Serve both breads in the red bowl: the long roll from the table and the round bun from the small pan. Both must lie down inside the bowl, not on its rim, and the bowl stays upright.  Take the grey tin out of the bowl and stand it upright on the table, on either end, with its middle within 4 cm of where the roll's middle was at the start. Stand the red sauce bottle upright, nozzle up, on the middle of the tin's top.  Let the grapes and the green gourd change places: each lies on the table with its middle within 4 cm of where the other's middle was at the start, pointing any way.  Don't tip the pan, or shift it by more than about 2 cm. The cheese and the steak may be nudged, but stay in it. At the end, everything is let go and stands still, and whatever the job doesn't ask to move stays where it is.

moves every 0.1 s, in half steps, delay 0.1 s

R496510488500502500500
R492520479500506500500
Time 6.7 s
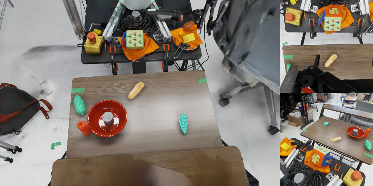C563 R497618403498600509600501507088e493539516

R481546450500514500500
R470568421497524500500
R458596390497538500500
R449616371497550500500
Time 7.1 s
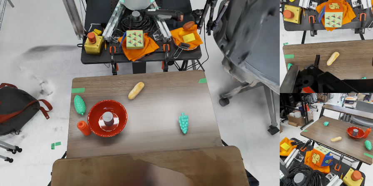C563 R495623397499600508600501501088e493537510

R445626358497560500500
R446626349497566500500
R449624342497572500500
R451622339497576500500
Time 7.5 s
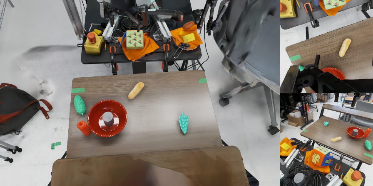C563 R487642380500600505596502472088e493534488

R451622339496578498500
R449624337496580498500
R448624335497578500500
R448626335496576501500
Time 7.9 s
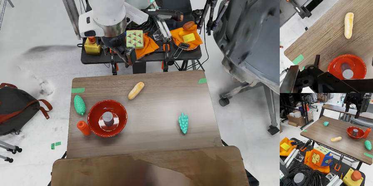C563 R480660359501600503579502438088e491538462

R449630337496570501500
R449634340496566501500
R456630359496556501500
R462626375496548501500
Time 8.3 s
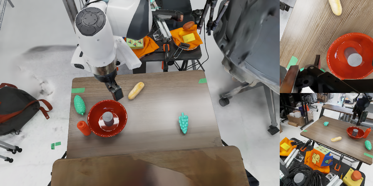C563 R473676342500600502556501417088e489549441

R474600405497534500500
R482574427497524500500
R490538448497514500500
R495512462496510501500
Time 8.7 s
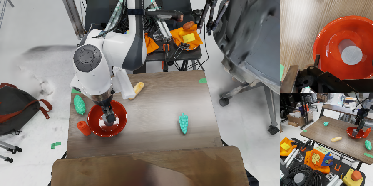C563 R469694330500600502539502408088e488563426

R497498472496506501500
R498492480497506500500
R498494484
R498496487
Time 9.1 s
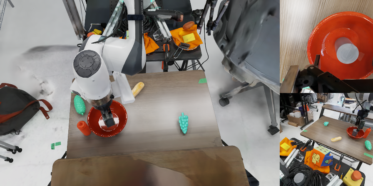C563 R468696326499600501537501407088e488566423

R500498490
R501500494
hold
hold
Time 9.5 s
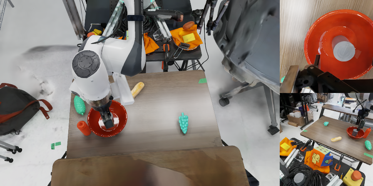C563 R468695325500600500535500406088e488566423

hold
hold
hold
hold
hold
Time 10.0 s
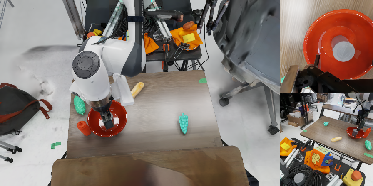C563 R468695325500600500535500406088e488566423

hold
hold
R501510502
R501520502
R501538502
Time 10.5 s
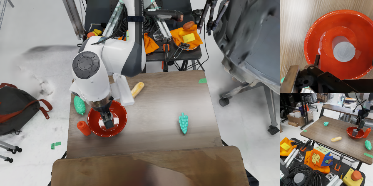C563 R468696325500600501535501406088e488567423

R502552499
R501554494497498500494
R501548487494498499494
R501536484493498500489
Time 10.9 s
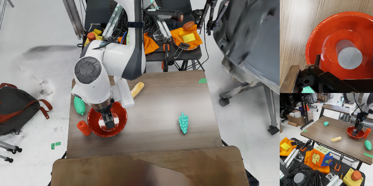C563 R468702327500600503535503406084e488569421

R501526484493498500493
R501516484493498500488
R501510484493498500493
R502506486493498500488
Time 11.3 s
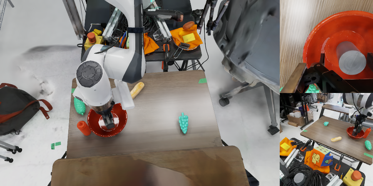C563 R468705327500600503535503406071e488571419

R502506486493498500494
R502506486493498500489
R503506490494498499494
R502506496497498500460
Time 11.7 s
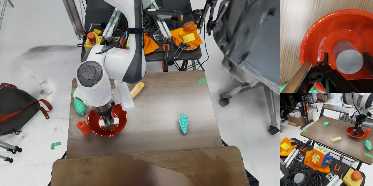C563 R468705325500600502535502406062e488572419

R500504500499498498460
R498502501499498498460
R498500501499498498460
R500484503500500500460
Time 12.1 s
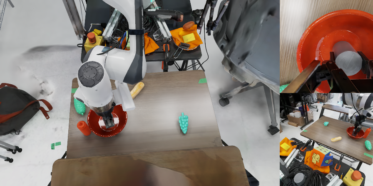C563 R468706324500600500535500406043e488572419

R498468504500500500460
R503432525500494500460
R507398547502490499490
R513366594503476500490
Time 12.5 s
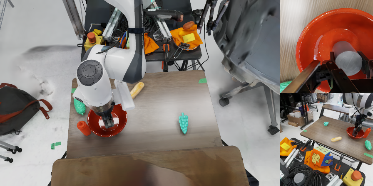C563 R468705324500600499536499407043e488571419

R518346635504464499490
R522350664506456501490
R524362677507452503490
R521410667507456503490
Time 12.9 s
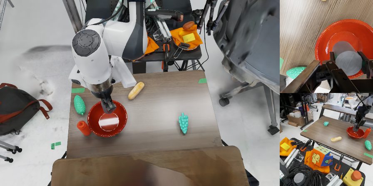C563 R470685334501600497551497414043e489556433

R518456649507462503490
R511528615507462503490
R505582583505460504490
R499622550503462505490
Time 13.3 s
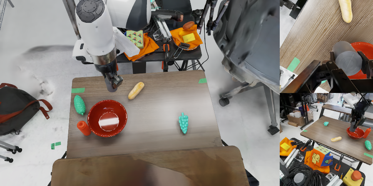C563 R473679352502600499568498426043e489545446

R495640528502464506490
R492620513502472506490
R492594506501480504490
R493554500501488504490
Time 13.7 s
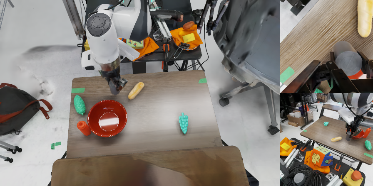C563 R474696357501600499578499437043e488550440

R492520496500492503490
R493500493500494503490
R493494493
R494494495
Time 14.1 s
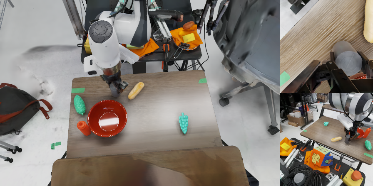C563 R474703357501600500580499440043e487553435

R495494496
R496496498
R497498500
hold
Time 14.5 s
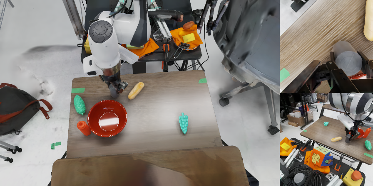C563 R473702357500600499581499442043e487553435

hold
hold
hold
hold
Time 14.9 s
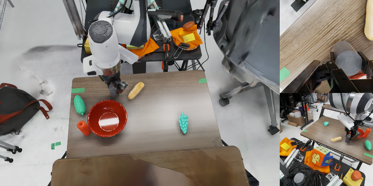C563 R473702357500600499582500442043e487553436

hold
hold
hold
R500508503
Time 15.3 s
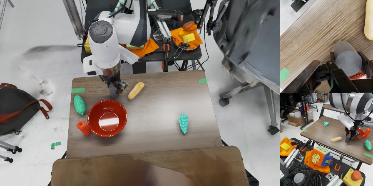C563 R473702357500600499581500442043e487553435

R500516503
R500522503
R500530503
R499528498
R499526496
R499518491
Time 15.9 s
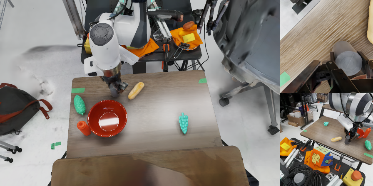C563 R473705358500600501581501441043e487554434

R497514490
R497510490
R497508490
R497508490497500500523
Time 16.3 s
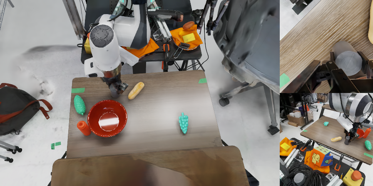C563 R473706358500600502581501442043e487555433

R499508491497500500523
R499508491497500500523
R500508493497500500517
R509496509498500501508
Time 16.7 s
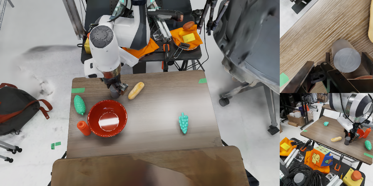C563 R473706357500600501581501441057e486555433

R518486522
R540472552500500500504
R562458583500500500505
R577460590500500500512
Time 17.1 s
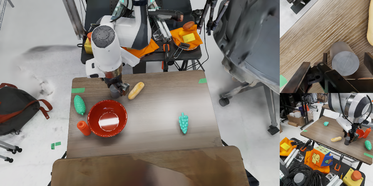C563 R475707359500600501581500441068e487555433

R583466588498500501507
R585478543498500501516
R583490499498500501510
R567494474500500503509
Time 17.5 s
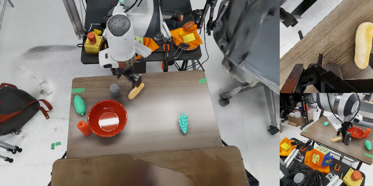C563 R487705366501600500581500442084e492551438

R550498464
R526502474
R509504489
hold
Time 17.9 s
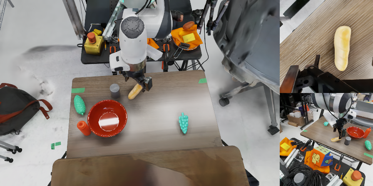C563 R496704361501600498581498442088e495551437

R496500505
R497498507
R499496506
R501496504
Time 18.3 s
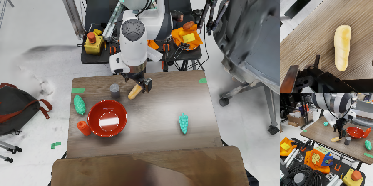C563 R495705361500600499581500442088e495552436

R501496504
R500496503
R500496503
R500496503
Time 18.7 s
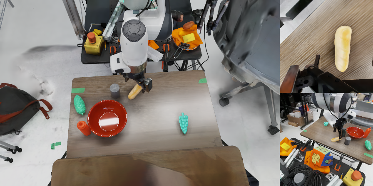C563 R495705361499600500581501442088e496552436

R500496503
R500496503
R500496503
hold
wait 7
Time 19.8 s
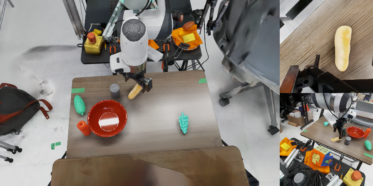C563 R495704361499600500581501442088e496552436

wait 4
R500518497
R500534497
R500550497499502498493
R500564493499502498493
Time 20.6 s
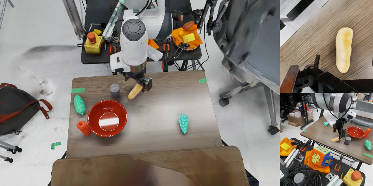C563 R495705363499600501581501442087e496552436

R499562488497502500487
R501554484496502498493
R500540480496502498487
R503526476496502498493
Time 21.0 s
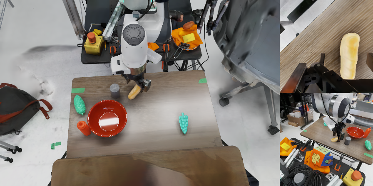C563 R495711365499600502581502442073e496555433

R501518474496502498494
R504516475
R504516478
R504518478
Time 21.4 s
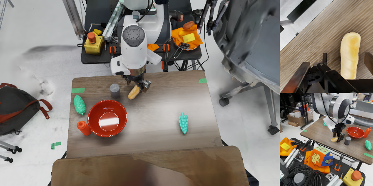C563 R495712364499600502581502441066e496556432

R503516480
R505514487
R504508492
R505502497
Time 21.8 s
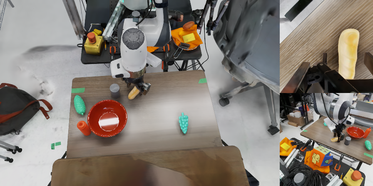C563 R495714362499600501581501441066e496558430

R503498500499500498493
R501496502500500500493
R500496503500498500488
R500496503500498500493
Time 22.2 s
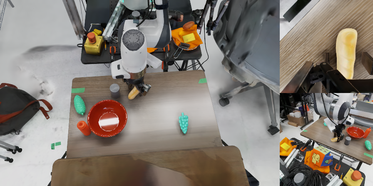C563 R495715361500600500580500440058e496558429

R498498504500498500487
R498498504500498500492
R500498503500498500460
R500498503500500500460
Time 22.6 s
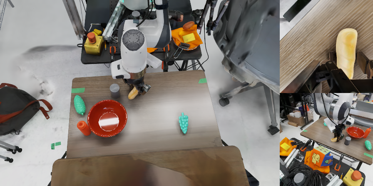C563 R495715361500600500581500441043e496558429

R500498503500500500460
R500498503500500500467
R499484498500500500472
R498468494500500500473
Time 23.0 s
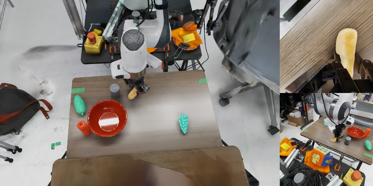C563 R495715361500600500581500441027e496558430

R497428482500500500473
R497392472
R485362459
R473344445504498502490
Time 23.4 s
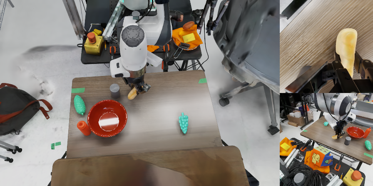C563 R495707357500600498581499441027e495555433

R441376432
R417414422506496501490
R384480411506496501490
R364530400507496500490
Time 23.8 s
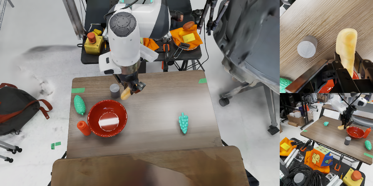C563 R488687347500600497582498442027e493550439

R371566398508498501490
R383586399508498501490
R422584416508498501490
R452572433507498500490
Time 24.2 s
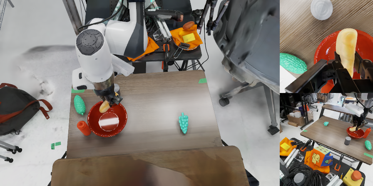C563 R468692334500600497582499443027e487558431

R479546456507500500490
R493524473
R498508484
R500500490
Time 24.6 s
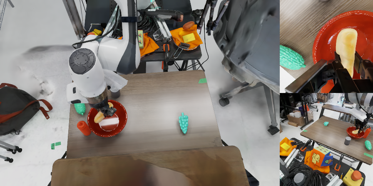C563 R464700329500600498583499444027e484566424

R501500494
R500502497
R500506497
R500506500
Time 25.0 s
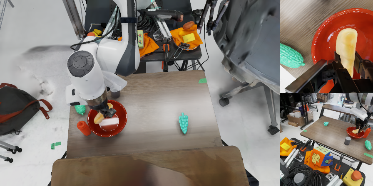C563 R464699327500600500583500444027e484567423

R500506500
hold
hold
R498496501
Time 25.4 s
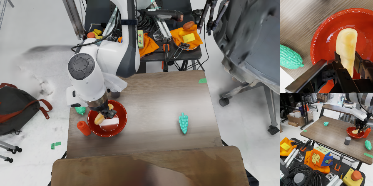C563 R464700327501600501583500444027e484568422

R498496501
hold
hold
hold
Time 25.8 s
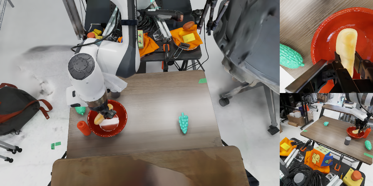C563 R464700327500600501583500444027e484568422

hold
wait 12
R501512504
R500524503
R501542502
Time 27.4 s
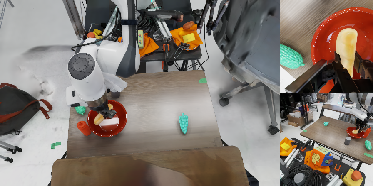C563 R464700327500600501582500443027e484568422

R499560496
R499564491
R497562485
R498550480493498500490
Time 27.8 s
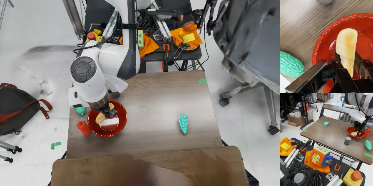C563 R464705330500600503582502443027e484570421

R497538475493498500490
R496526474493498500490
R497520472493498500490
R497516472493498500490
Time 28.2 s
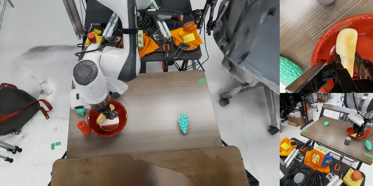C563 R464709331500600503582502443027e484572420

R497516472493498500490
R497516472493498500490
R499516474493498500490
R499516478494498499519
R500514486497498500519
